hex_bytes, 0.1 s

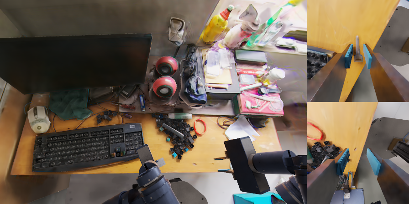R 334 634 -15, -19 98 -4, 21 0 -98, 36. L 82 733 -18, 13 99 6, 40 0 -92, 22. Camera 735, 11 93 34, 99 -12 0

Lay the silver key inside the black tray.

8008008008008008009B67F67FD810800800800C61
